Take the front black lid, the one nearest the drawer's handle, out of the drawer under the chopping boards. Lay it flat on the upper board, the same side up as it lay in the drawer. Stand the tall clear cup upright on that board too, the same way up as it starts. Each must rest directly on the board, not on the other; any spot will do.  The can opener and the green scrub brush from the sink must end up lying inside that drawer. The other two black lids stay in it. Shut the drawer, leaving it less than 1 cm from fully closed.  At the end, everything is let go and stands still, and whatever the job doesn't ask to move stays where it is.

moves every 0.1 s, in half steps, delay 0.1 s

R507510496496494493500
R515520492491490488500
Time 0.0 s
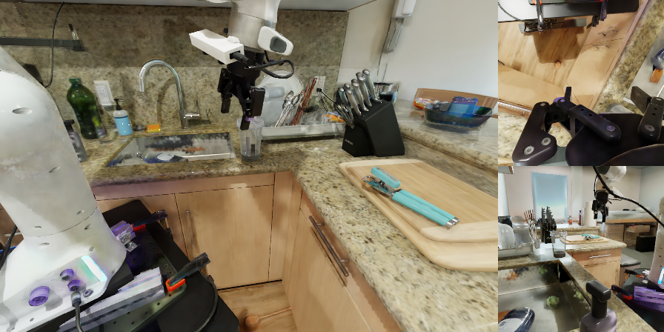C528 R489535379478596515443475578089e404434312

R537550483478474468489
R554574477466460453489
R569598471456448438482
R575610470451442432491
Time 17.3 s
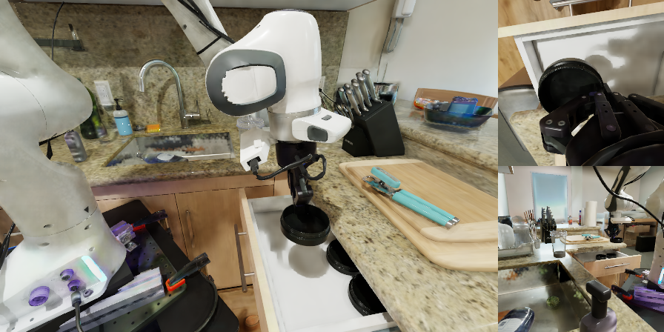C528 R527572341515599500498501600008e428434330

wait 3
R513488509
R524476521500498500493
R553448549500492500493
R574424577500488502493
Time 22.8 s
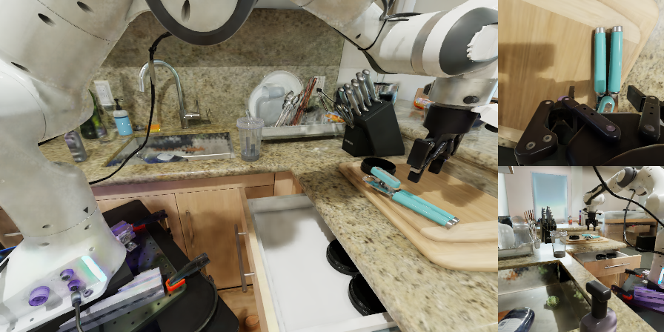C528 R603563356502600501410503456081e485478329

R469486501497492505500
R471486501499494504500
R471484501499496504500
R471484501499496504500
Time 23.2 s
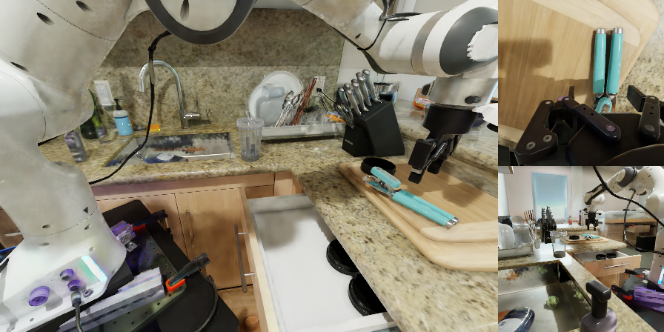C528 R602563356502600501412502452081e485477329

R473486500
R479492499
R487500499
R494506499
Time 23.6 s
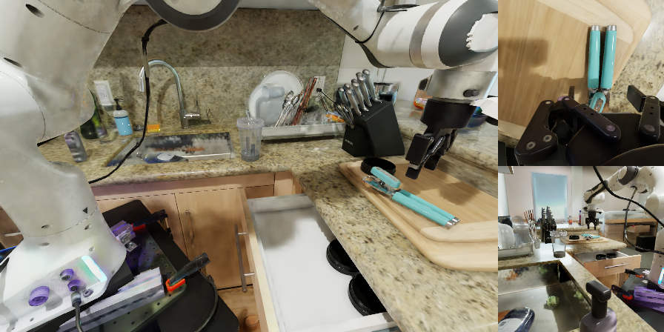C528 R599560356501600500413501451081e484475328

R500508500
R504506501
R506502501
R508500500
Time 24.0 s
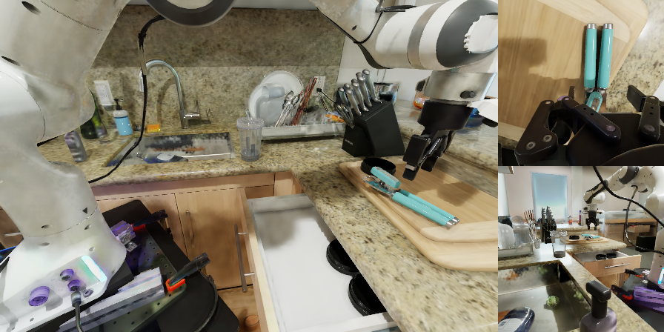C528 R598561356500600500413500451081e483474328

R509500502
R509500502
R509500502
R509500502
R509500502
R503516503500504500500
R497532503500506500500
R493564504500508500500
R488594503500508500500
R488596501500508500500
R489588498498506500500
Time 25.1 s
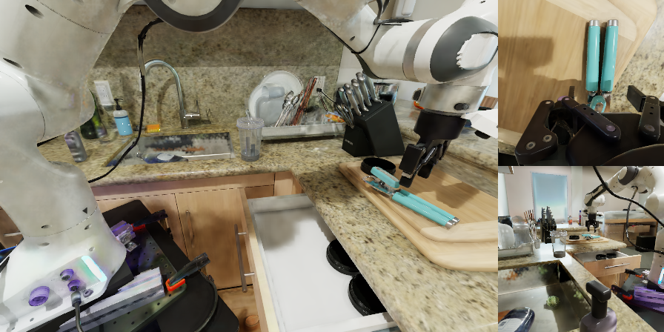C528 R598570357500600501413500451081e484476328

R491564496498506500500
R495546495498506499500
R495526497498506499500
R495516497498506499500
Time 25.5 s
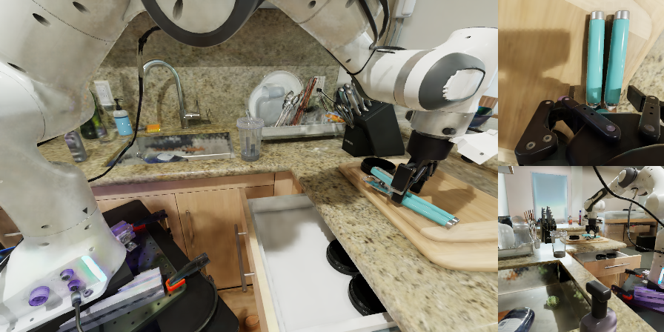C528 R597578357500600502413501451081e485478328

R495508497496506499500
R495508495496506501500
R495508495496506501460
R495510495496506501460
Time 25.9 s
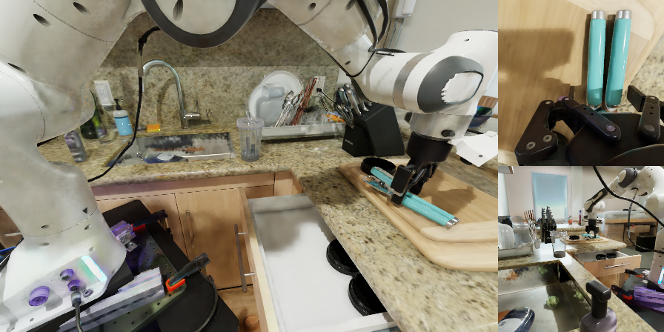C528 R597578357500600502412501452078e486479328

R493510498496506501460
R496508499498504500460
R496504501498502499460
R498504500498502499460
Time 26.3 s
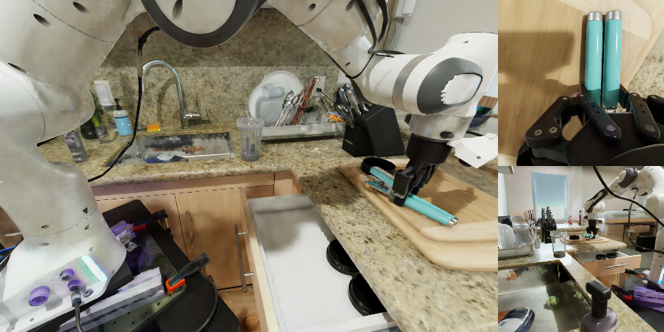C528 R597579356500600501412500453049e486479328

R498504500498502499460
R498504500498502499460
R498484500
R496464501
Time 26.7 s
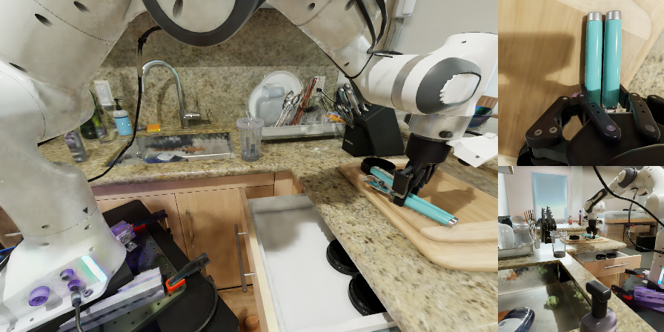C528 R597579356500600500411500454049e485478328

R496428501
R498392499
R495386497
R491394498
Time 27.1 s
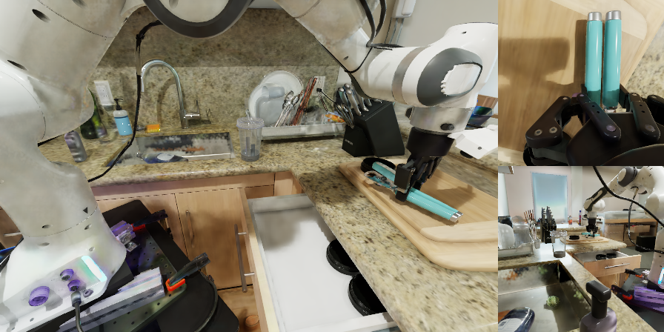C528 R598574356502600499411501454049e484476328

R490424502503500505490
R491454504504500507490
R491472506506498507490
R493480506505498505490
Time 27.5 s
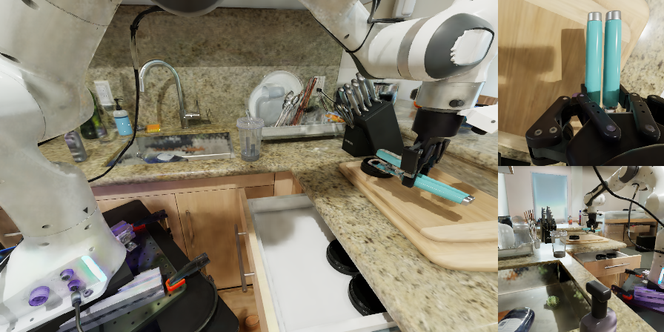C528 R597565356502600498411501454049e482472329

R496478507505498505490
R496478507505498505490
R497478505505498505490
R501480504
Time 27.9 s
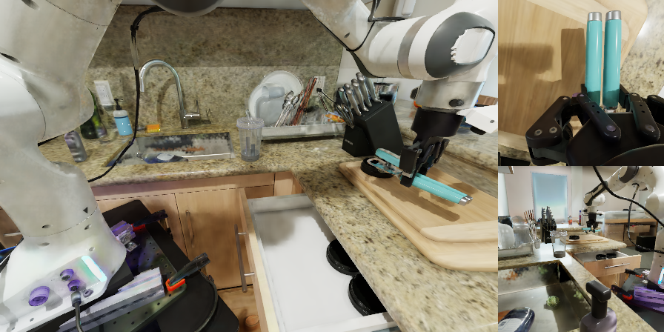C528 R597564356500600499411500455049e482472329

R503486503
R502496501
hold
R500506500
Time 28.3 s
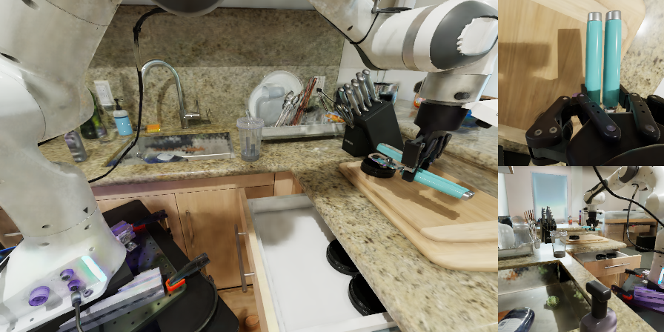C528 R597561356500600500411500454049e482472329

R500506500
R500506500
R500506500
R502506500
R502504500
hold
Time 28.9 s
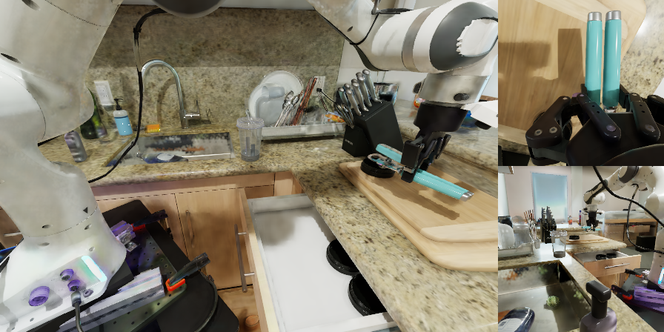C528 R596562357499600500411499454049e482472329

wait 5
R484500494500502498490
R466500488500504498490
R415504471500510498490
R366502454498514500490
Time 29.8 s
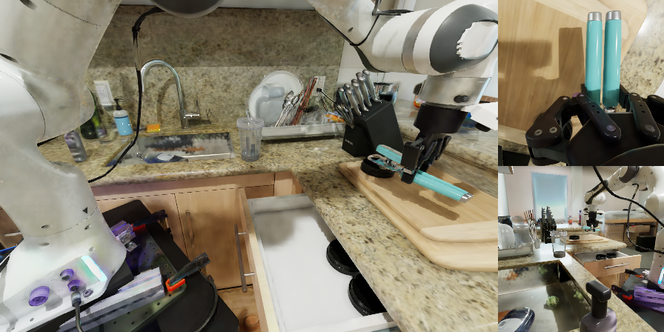C528 R596563356500600501411501454049e480469327

R319500439498520500490
R287494426496522501490
R267494420494524499490
R258496416492526500490
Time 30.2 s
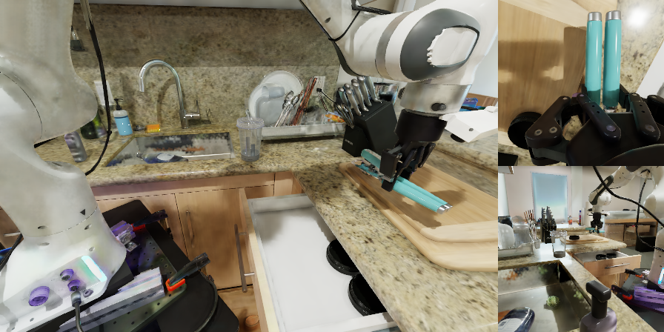C528 R576564349499600504408501460049e467455324

R258512418492528500490
R263528419493528498490
R293570426493530498490
R319606432493530496490
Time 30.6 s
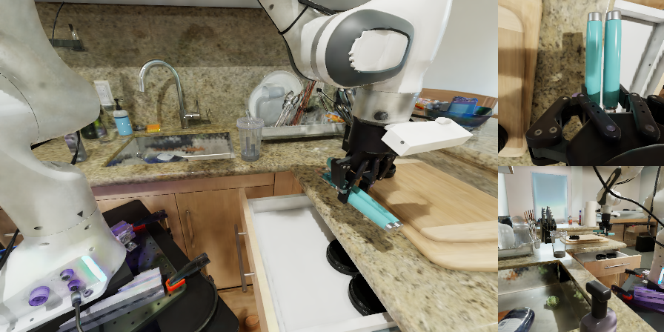C528 R548569340498600503405499469049e451443324

R366638446495528497490
R402654460497526497490
R439656469495520497490
R464656480496514499490
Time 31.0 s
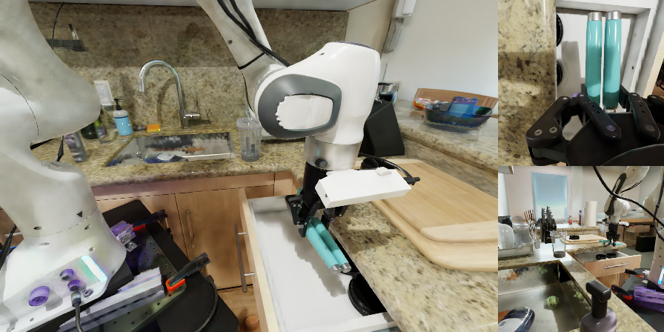C528 R533586335499600502402500479049e449442324

R481646490498508499490
R489636496498506499490
R495606495
R501580494496504499490
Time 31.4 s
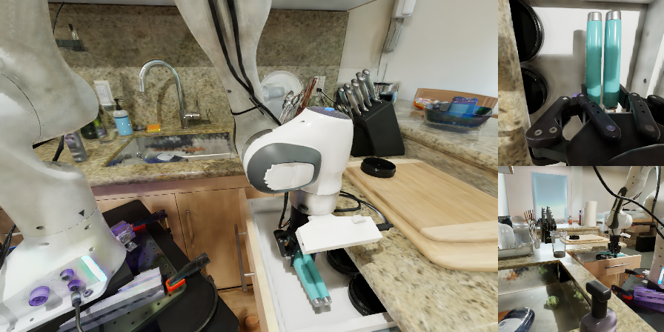C528 R529609334499600502402500482049e463451321

R504554493
R504538493496504499490
R502522491497504497490
R498512492497504497490
